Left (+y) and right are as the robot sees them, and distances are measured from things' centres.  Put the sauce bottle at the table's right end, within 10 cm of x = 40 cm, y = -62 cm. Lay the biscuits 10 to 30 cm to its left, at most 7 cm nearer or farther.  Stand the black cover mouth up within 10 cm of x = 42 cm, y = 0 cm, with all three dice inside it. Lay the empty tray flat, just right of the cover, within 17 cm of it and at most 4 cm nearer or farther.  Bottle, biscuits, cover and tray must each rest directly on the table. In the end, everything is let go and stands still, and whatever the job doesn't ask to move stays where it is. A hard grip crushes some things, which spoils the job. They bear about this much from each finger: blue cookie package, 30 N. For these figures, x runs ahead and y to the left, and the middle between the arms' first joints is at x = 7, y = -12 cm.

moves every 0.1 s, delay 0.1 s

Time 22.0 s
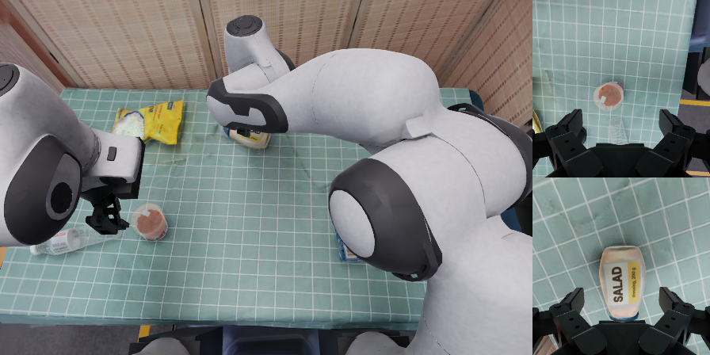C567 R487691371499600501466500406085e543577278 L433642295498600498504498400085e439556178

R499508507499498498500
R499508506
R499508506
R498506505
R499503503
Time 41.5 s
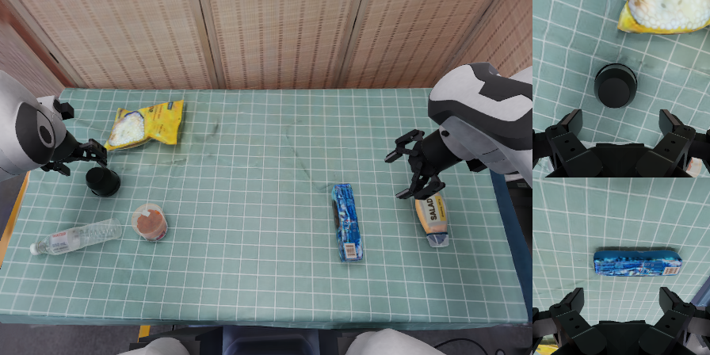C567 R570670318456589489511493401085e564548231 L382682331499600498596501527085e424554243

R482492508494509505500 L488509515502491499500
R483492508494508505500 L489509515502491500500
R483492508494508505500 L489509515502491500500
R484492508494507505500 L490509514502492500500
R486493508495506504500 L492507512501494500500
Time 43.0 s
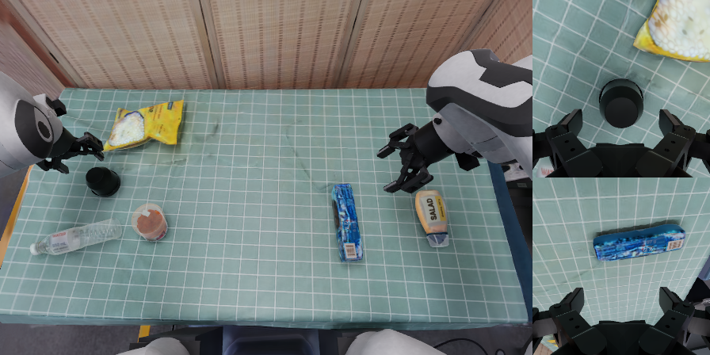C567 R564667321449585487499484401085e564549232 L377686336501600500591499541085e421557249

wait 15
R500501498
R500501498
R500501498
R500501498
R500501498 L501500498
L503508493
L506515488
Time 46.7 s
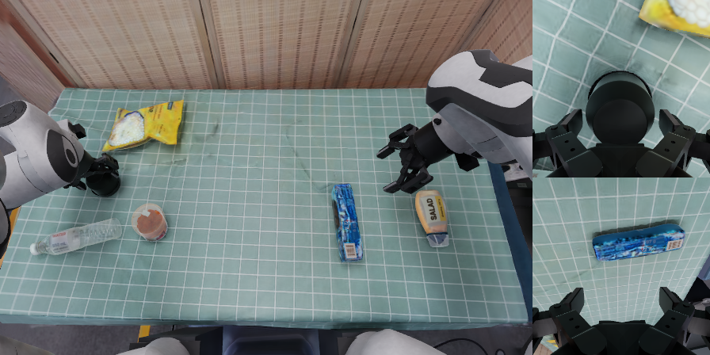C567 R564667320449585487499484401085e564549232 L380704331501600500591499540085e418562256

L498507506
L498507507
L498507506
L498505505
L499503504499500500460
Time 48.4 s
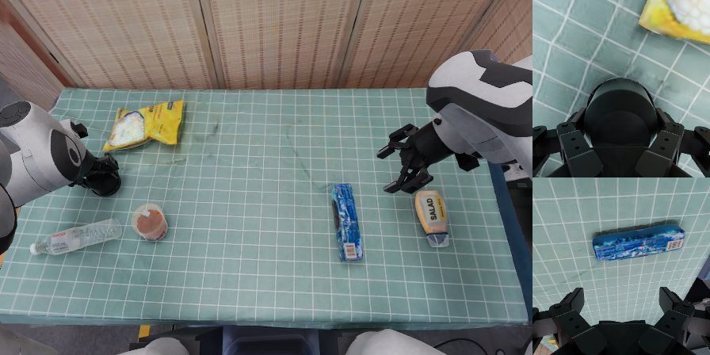C567 R564667320449585487499484401085e564549232 L379706333500600500592500540070e417563259

hold
hold
R490500502499501500500 L501497499
R480500504498503501500 L501494499
R472500506494509502500 L501489499
R468500507489516503500 L500484499
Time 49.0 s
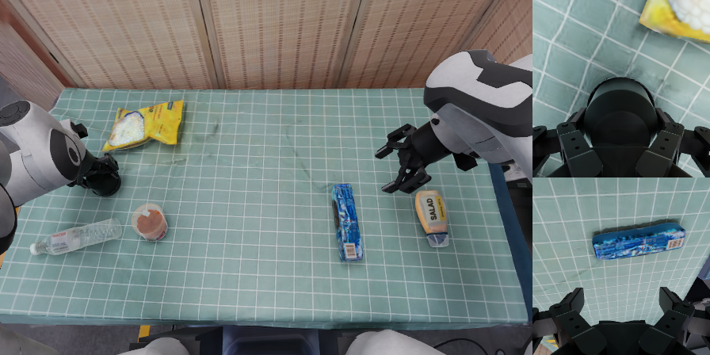C567 R562667321449585487498484401085e564549232 L379706333501600499592500540070e417563258

R467500508486520504500 L500475500
R468500508484522505500 L500468501
R468501508482522506500 L500464501
R468500508481522506500 L500462500
R467500508480522507500 L501460499502500500490
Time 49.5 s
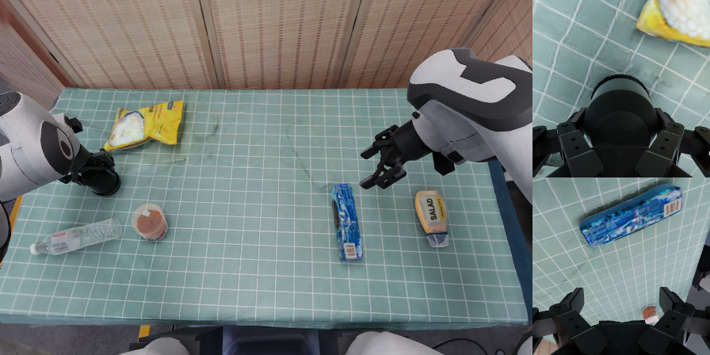C567 R551667322443581487475467409085e564549234 L379698333501600499592499540070e420560254

R466498509480521507500 L502458499503501499490
R465496510479521507500 L509456498505502497490
R465495511478520507500 L515456497507503494490
R465494511478520507500 L527461495509503492490
R466495512478519507500 L536468492510503491490
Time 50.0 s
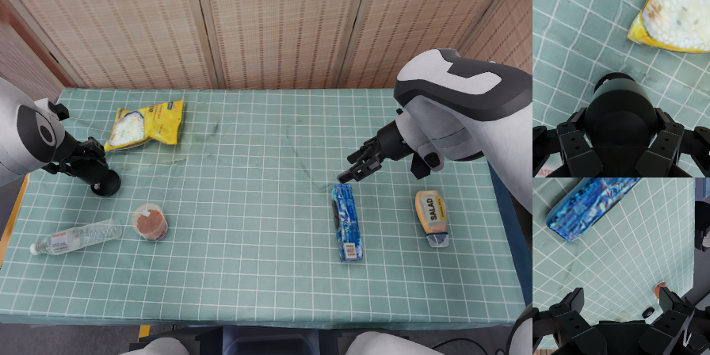C567 R541668323436575485457449426085e564550237 L381685334504600502592495539070e423556247

R466495511477519507500 L544478490510503490490
R466495511477518508500 L547486488510504490490
R465495512476518508500 L548492488510504491490
R465494512476517507500 L547495488511503492490
R465494512476517507500 L546496490511503493490
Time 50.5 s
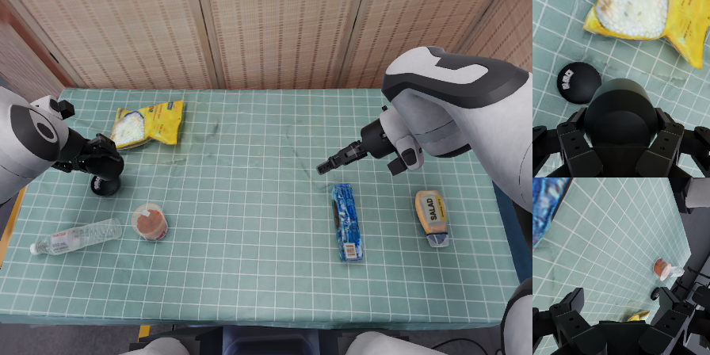C567 R531668325429568483445431452085e565551241 L396679333518598512592479534070e428552238

R465494512476517507500 L544496491512503493490
R465494512475516507500 L543496492512502494490
R465494511475516507500 L541496492513502494490
R465494512474515507500 L541497491513502495490
R465494512474515507500 L540497491513502495490
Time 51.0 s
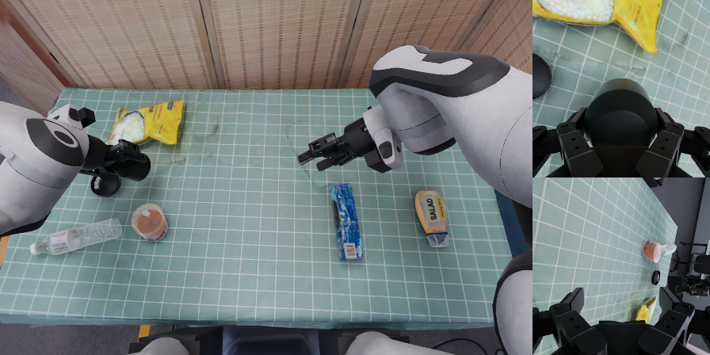C567 R521667326423561482441420485085e566552246 L414678332531592522589464527070e432550233

R465493512474514507500 L539498490512501496490
R465493512474514507500 L538498490512501496490
R465493512473513507500 L538498490512501496490
R465493512473512507500 L537498490512501496490
R465494512473512507500 L537498490511501496490
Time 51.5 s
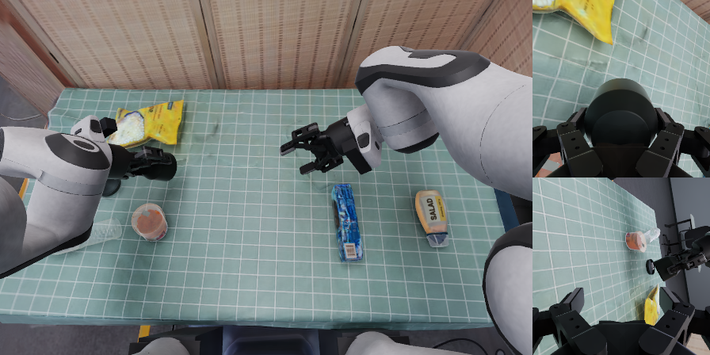C567 R510667328417552480445419519085e566554251 L431678331543585532585450518070e435549229

R465495511473512507500 L536499489511501497490
R465496510472511507500 L536499489511501497490
R465496509472510507500 L535499489511500497490
R465497509472510507500 L535500489511500497490
R465498509472510507500 L535500489511500497490
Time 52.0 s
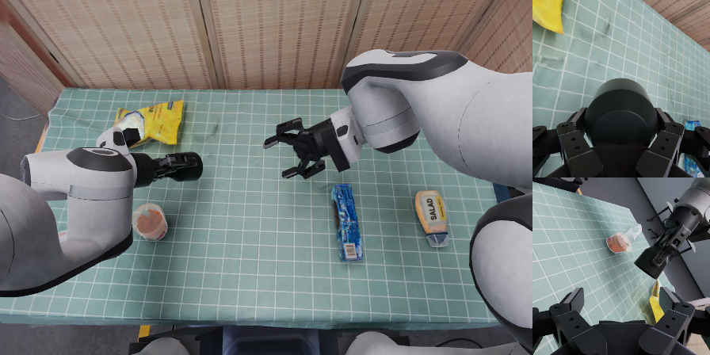C567 R500668329412543479452428550085e566557257 L448677330552575541580440508070e438548227

R465499508471509507500 L534500489510500497490
R467499507472508507500 L531500489509501497490
R474498507479506507500 L521500490507500498490
R475498506479505506500 L516500490505500499490
R476498506479505506500 L513500491504499500490
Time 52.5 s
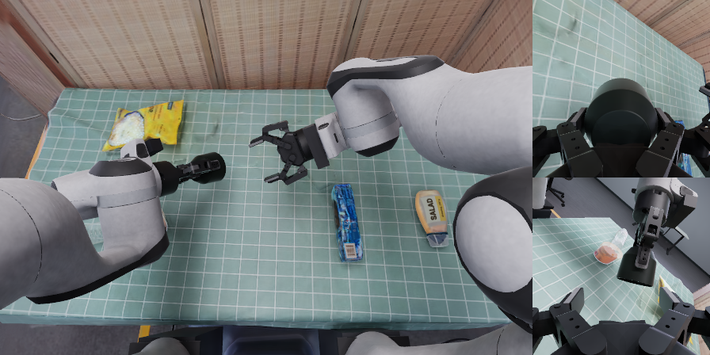C567 R491671329409534477461445574085e566561263 L462677329557566548576435500070e440548227

R477497506481505506500 L512500491503499500490
R478497505486503506500 L510501491
R480497505490502505500 L506501491
R482497506492501505500 L502502491
R482496506494501504500 L500502492
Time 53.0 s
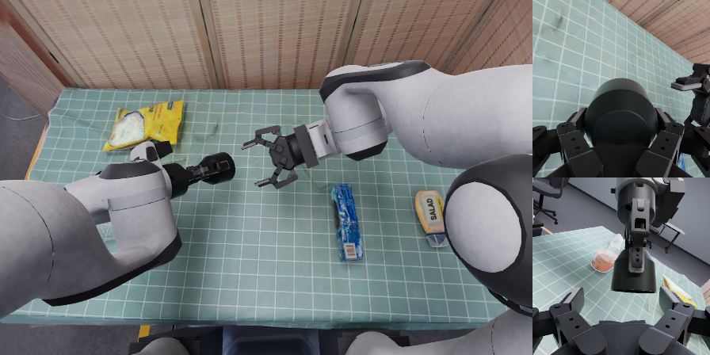C567 R486673328407529477466457583085e566564267 L468677329559564550575433498070e440548227

R483496506495501504500 L500502492
R483497506495501504500 L500502492
R484497507496501503500 L500502492
R487497508496501503500 L498503492500499503490
R489496509497501502500 L496503492500499503490
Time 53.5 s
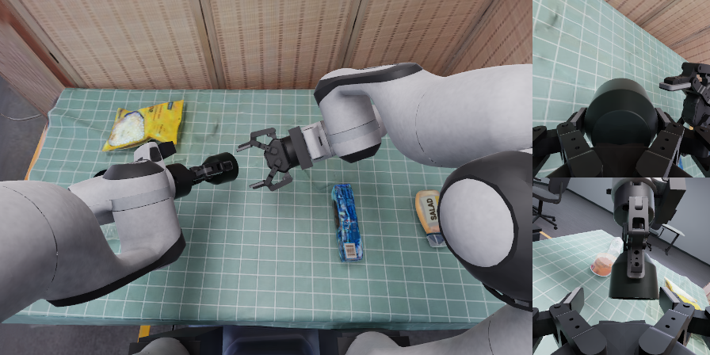C567 R483674326407527476466458584085e565565269 L470676329559563550574433497070e441548226

R491496510497502502500 L494503493500498503490
R491495510497502502500 L494503493500498503490
R491496509497501502500 L494503493500498503490
R492497508498501502500 L494502493500498503490
R495498505 L495501495
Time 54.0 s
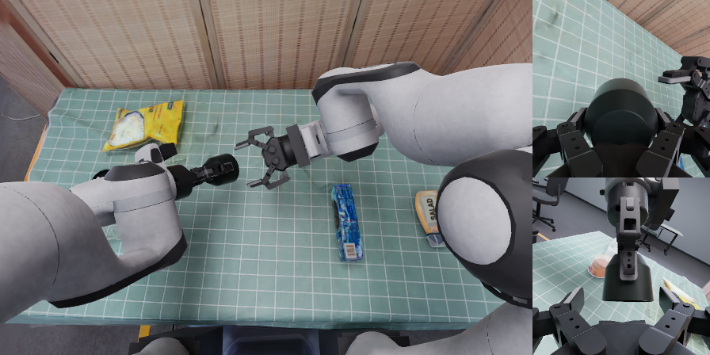C567 R481673328406525476467460585085e565565269 L470677328559564550575433498070e441548226

R498499503 L496499497
L497499499
L498499501
L498500502
R502499499 L499501502
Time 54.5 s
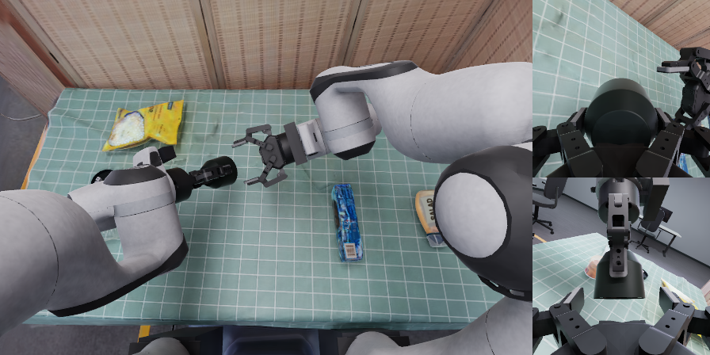C567 R480673329406524476468460586085e565566271 L469677327557565551576435498070e441548224

R502499499
R502499499
hold
hold
R500499498
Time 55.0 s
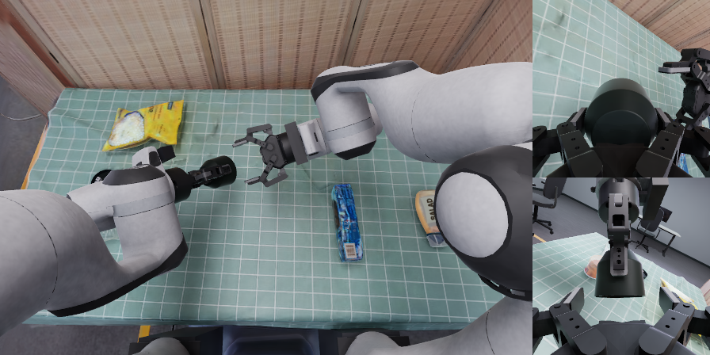C567 R480673329406524477468460586085e565566271 L468677327556565551576435499070e441548224

R500499498
R500499498
hold
hold
hold
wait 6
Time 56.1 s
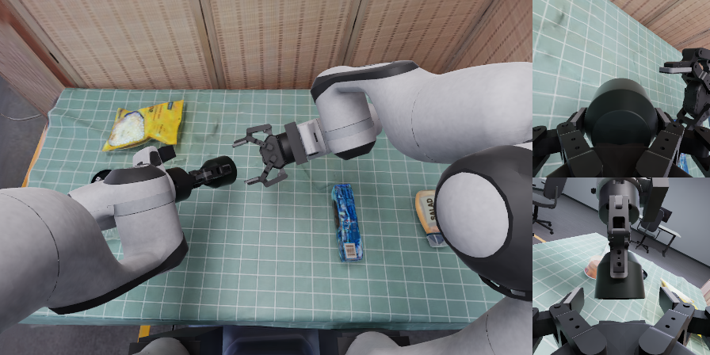C567 R480673329406524477468460586085e565566271 L469677327557565551576435499070e441548225

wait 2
R491502496
R481504492
R474506491
R472509493
R474511495
R478511498
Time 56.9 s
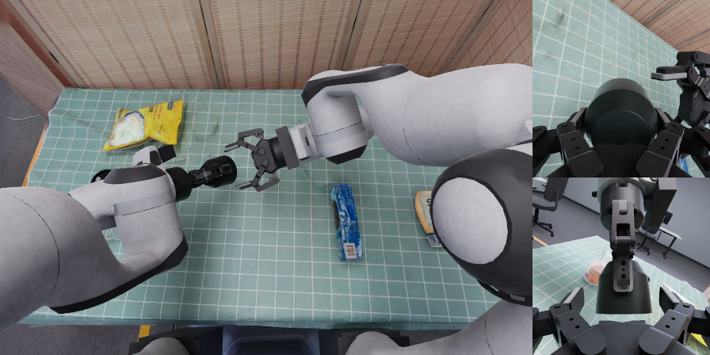C567 R473673325406523475468461586085e564566270 L469677327557565551576435499070e441548225

R482511500
R485511502
R486511503
R486512503
R485512503
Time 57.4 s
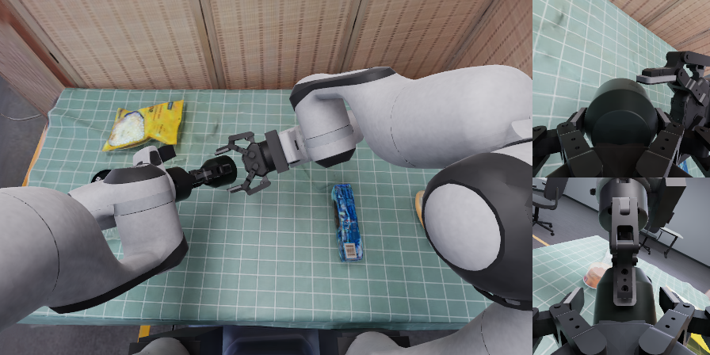C567 R469673324406524476468460586085e562566270 L469677327557565551576435499070e441548225

R486513503
R488512503
R491511504
R493510505
R494510506
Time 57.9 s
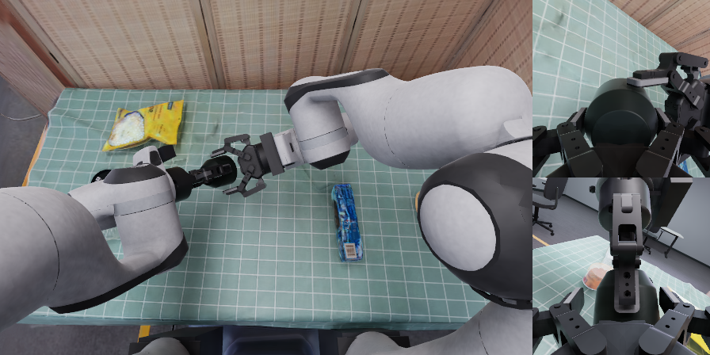C567 R467674323406524475467461586085e561566271 L469677327557565551576435499070e441548225

R494509506
R494508505
R495506505500500500460
R496503505500500500460
R498501504500500500460
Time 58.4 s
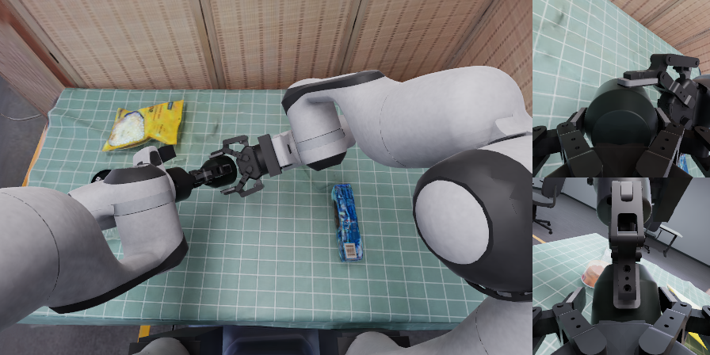C567 R466676324406524477468460586076e561568272 L469677327557565551576435499070e441548225

R500501500500499500460
R501501500500499500460 L501498500
R502501499500500500460 L502498500
R502501499500500500460 L502498500
L502498500
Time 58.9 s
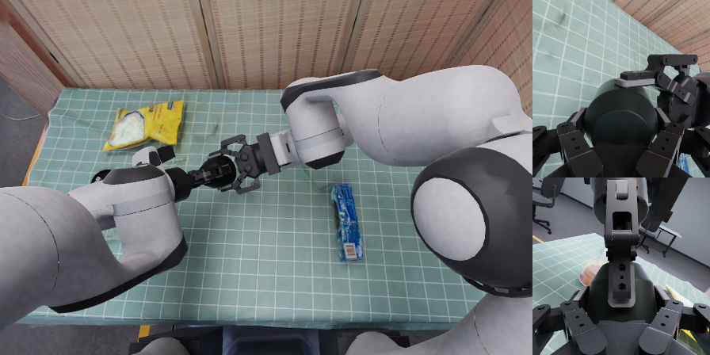C567 R465676324406524477469460586070e561568273 L468678327557565551576435499070e441548225

L502498500
L502498500
L502498500
L502498500
L502498500
L502498500
L502498500
L502498500
L502498500
L502498500
L502498500
L502498500501501500515
L501498500501501500515
L501498500501500500515
L499499500500500500508
L496502499
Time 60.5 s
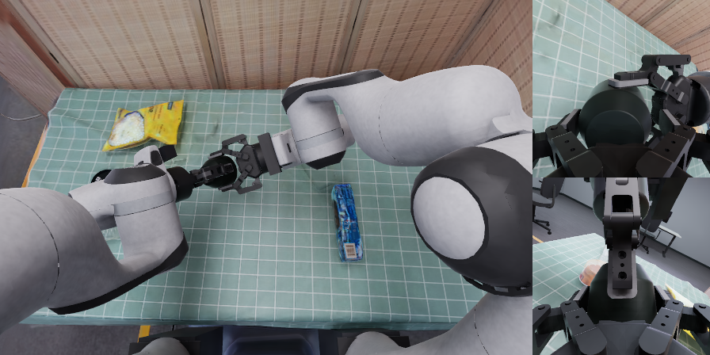C567 R466676325406524477469460586070e561568273 L470676327558564551575434497085e441548225

L496502499
R499500498 L496503499
R499500498 L496503499
L496503499
L497503499
L498503499
L498503498
L498503498
L498503499
L498502499
R500498500 L499502499
R500498500 L499502499
R500498500 L499502499
R501498500 L499502500
R501498500
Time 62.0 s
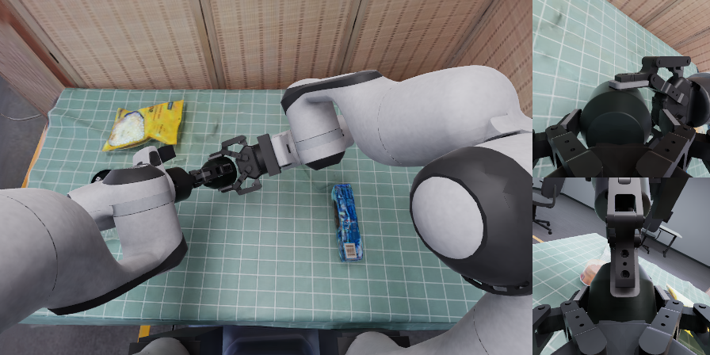C567 R465677324406524476468460586070e560568273 L469677327557564551575434498085e441548225

R501498501
R501498501
R501498501
R501498501
R501498500
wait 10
L493491495
L485484489
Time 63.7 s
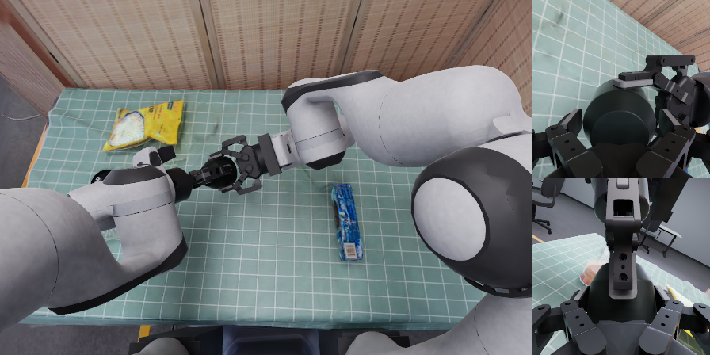C567 R466676324406524477468460586070e561568273 L469677327557565550576435498085e441548224

L476474483501500501500
L470467476502501500500
L470465472503501500500
L467469473505508501500
L464475476507516502500
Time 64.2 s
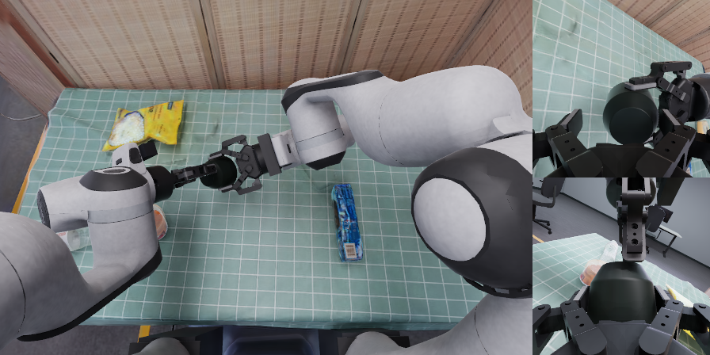C567 R466676324406524477468460586070e561568273 L459671324555568549579438497085e441548216

L474483481506514501500
R503499501506498501490 L472493490506516501500
R506498501514496503490 L472501496508520502500
R506498501514496503490 L479502499507517501500
R508498500517495504490 L474506507507518501500
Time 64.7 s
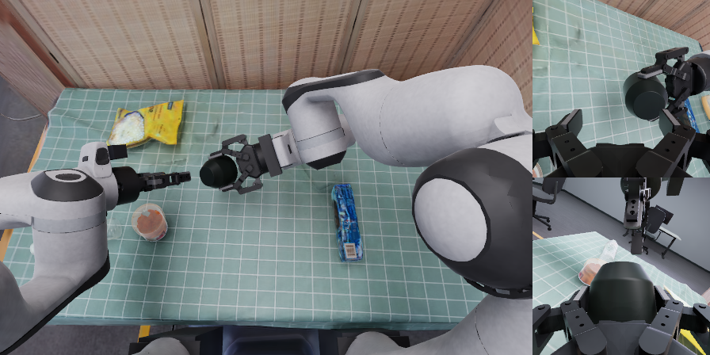C567 R466676325406524477468452582070e561568272 L444667320559569542580445477085e439548211

R510498498519494504490 L471511511508521501500
R508498497516494504490 L478509511507518500500
R509497496517493504490 L472512513508520500500
R510496496520493505490 L469513514509522500500
R508496496516493505490 L476510511507518499500
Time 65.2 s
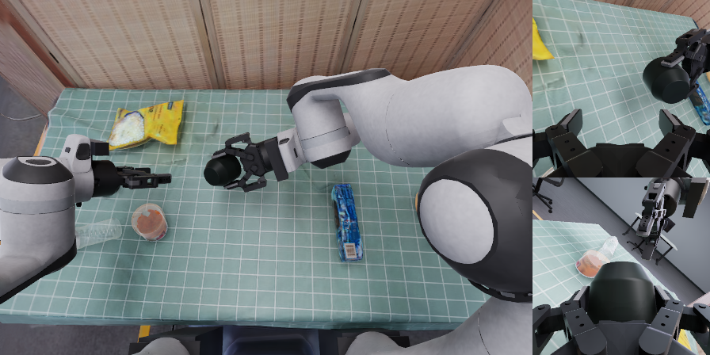C567 R469675326406525478467435568070e562567272 L433671323564569534576452456085e433548223

R509496496517493505490 L471511513508519499490
R510496496519492505490 L469512514509522499490
R509496496516493505490 L476508511508519498494
R510495496518493505490 L471510513509520497490
R511495496520493506490 L468511514510522497490
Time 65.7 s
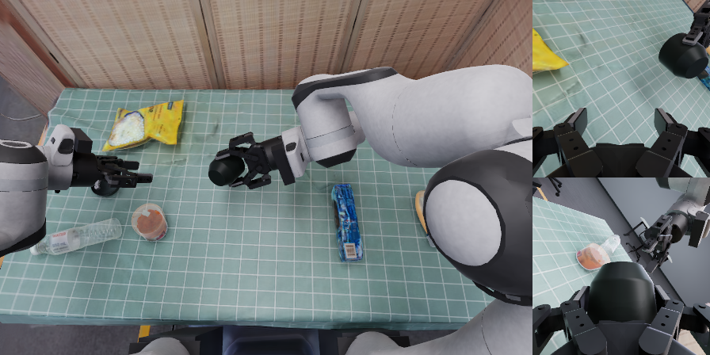C567 R471675326406525478467422553070e563566271 L423674326568569526566457439075e427551235

R509496496516493505490 L475508511509518497490
R510496495517493505490 L471510513510519497486
R510496496519492505490 L468510514511521496490
R509496496516493505490 L475507511509518496493
R510495496518493505490 L470508513510519496490
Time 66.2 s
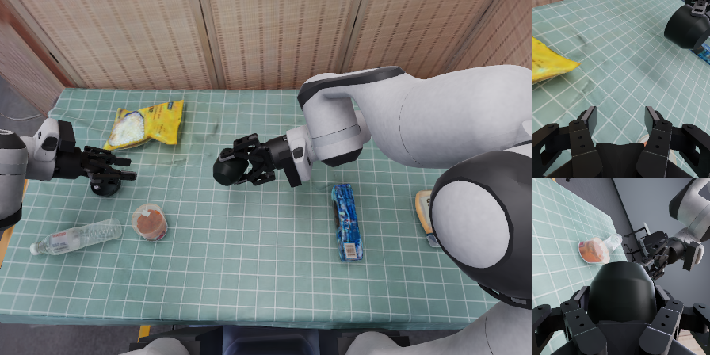C567 R474674326406525478469411533070e564566270 L411678330572567517551465422054e420557247

R511495496520493506490 L467510514512521495490
R509496496516493505490 L474507511510518495493
R510496496517493505490 L470509513511519495480
R511496496519492505490 L467511513512521494480
R509496496516493504490 L474507511510518495484
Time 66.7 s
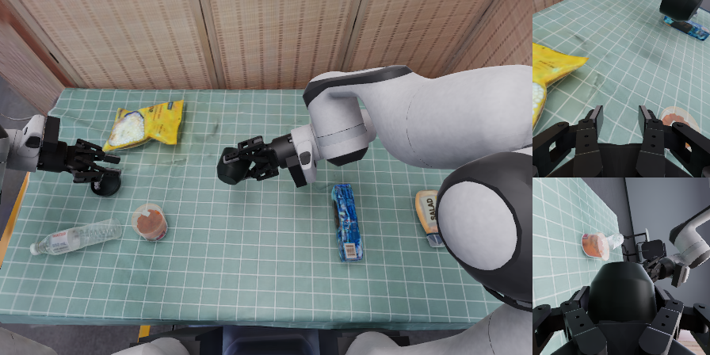C567 R476673326406525478472405512070e565565269 L400683333576564509533473410035e411565257

R510496496518493505490 L470510513511519494494
R511495496520493506490 L468513514512521493500
R510496496516493505490 L476509512511518493500
R511496496517493505490 L473513514512518492500
R512496496519492505490 L470516515513520491500
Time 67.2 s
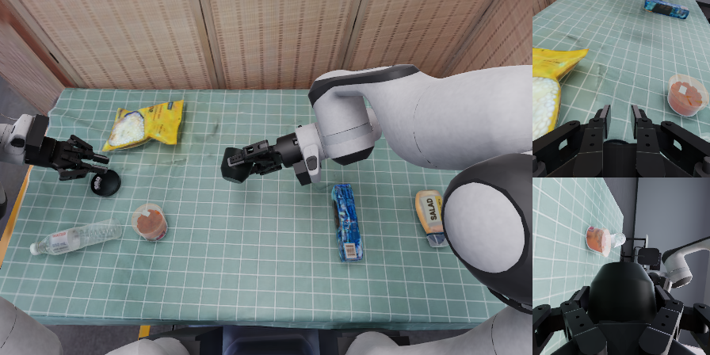C567 R479672326406525478477403489070e566564268 L388688337580560501514484402024e402577266

R510496496516493505490 L477512512511517492500
R510496496517493505490 L473515514510516493500
R510496496517493505490 L473515514510514493500
R510496496516494505490 L475513513509513493500
R510496496516494504490 L477512513507510494500
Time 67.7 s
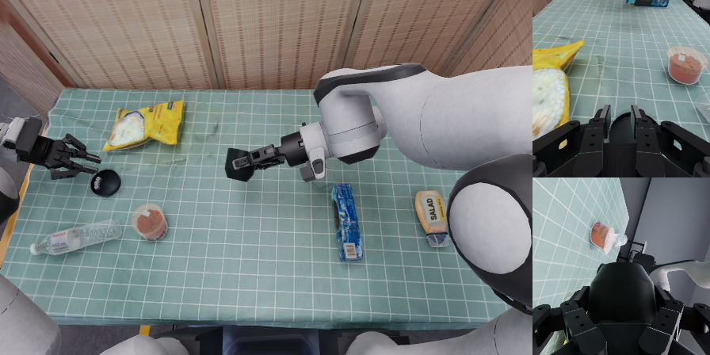C567 R481671327406525478483407468070e567564267 L378695340583556494497494400024e392592271

R510496496515494504490 L480510511505508496500
R510496496514494504490 L484507510503506497500
R509497496512494504490 L488503509503505497500
R508497496509495503490 L492500507502504497500
R509497496512494504490 L496496505502504497500
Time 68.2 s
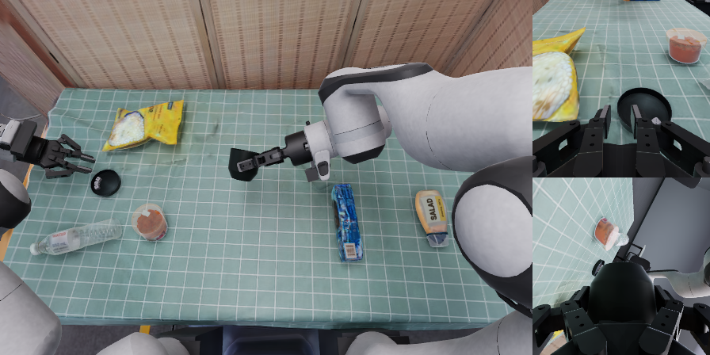C567 R484670327406525478488413451070e567563266 L370701343583555493492498400024e386605273

R510496496517493505490 L499494503501504497500
R510496496515493504490 L502492503501504498500
R511496496517493505490 L503492502501503498500
R512496496519493505490 L504492502501503498500
R511496496516494505490 L505492501501503498500
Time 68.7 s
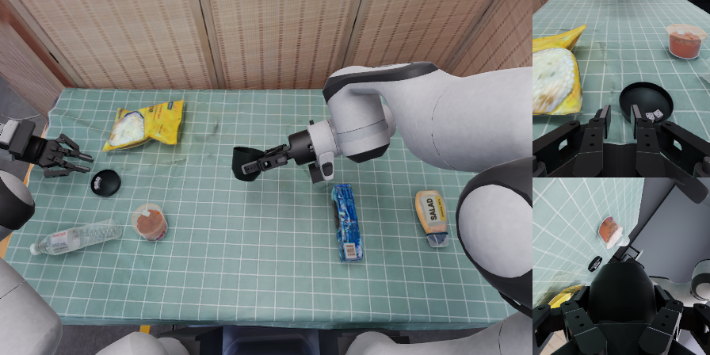C567 R486669327406525478494423437070e568563266 L369701343583555492491499400024e385608274

R509497496511495504490 L504493501501502498500
R506498496506496502490 L503496501
R504498496503496502490 L501499500
R503498496502497501490
R503498496502497501490
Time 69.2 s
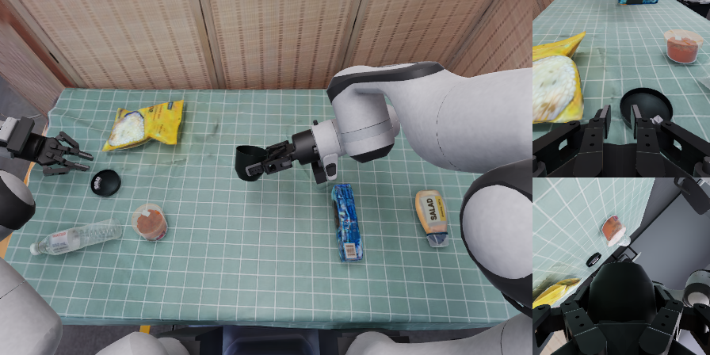C567 R487669326406525478498430429070e568562265 L370699344584553491490499401024e385608274

R503499497
R502499498
hold
hold
hold
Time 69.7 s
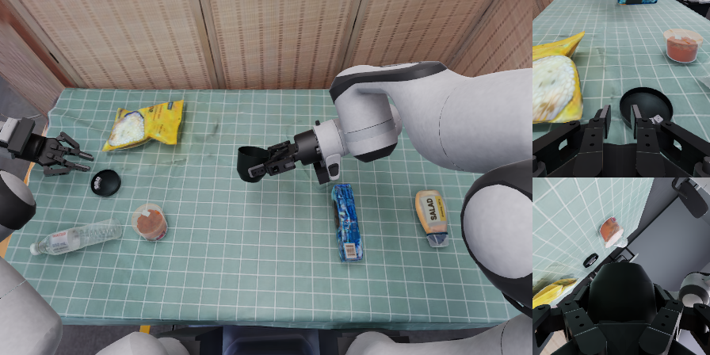C567 R488668326406524477500431428070e569562265 L370700344584553491489500401024e385609274

hold
hold
hold
hold
hold
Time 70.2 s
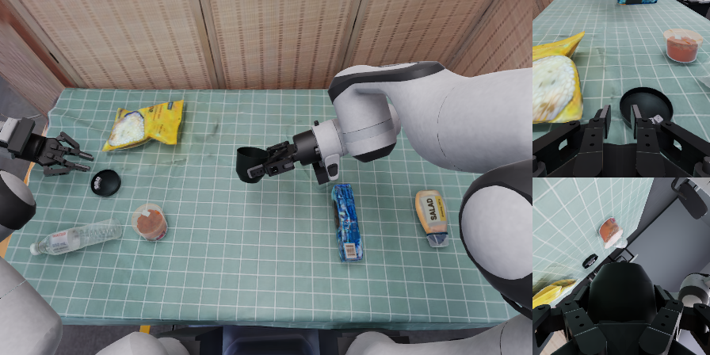C567 R488668325406524476500431428070e568562265 L370700343584553491489500401024e385609274

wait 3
L510504499500500500493
L518509498500500500493
L518509498500500500495
L521513498
L520513498
L519512497
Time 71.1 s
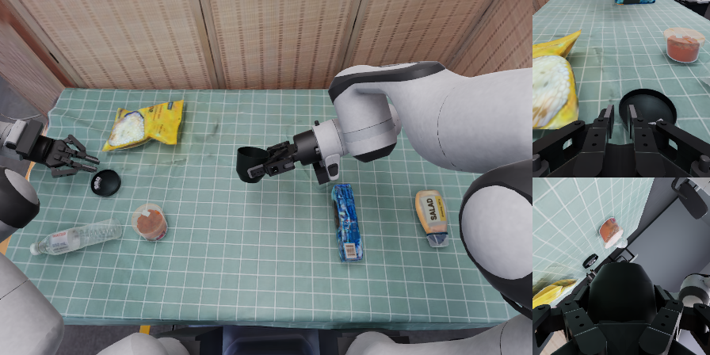C567 R488668325406524476500431428070e568562265 L374703343585552489487499401017e387609275

L518510497
L516507497
L515504498
L514503498
L513503498
